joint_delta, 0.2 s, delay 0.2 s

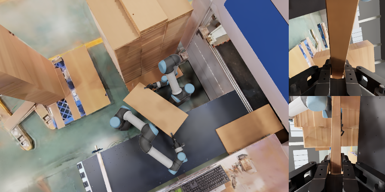R joints -279 -31 44 -31 -60 -81, 374 55 131, -96 4 -26, 26 0 -97, 18. L joints 129 -43 139 -90 18 99, -264 32 -46, -14 -99 -4, -27 0 96, 17. Camera 196 -194 1941, -18 8 -98, 42 91 0

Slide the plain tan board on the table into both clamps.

R503520478494502504482 L491551502452491500483
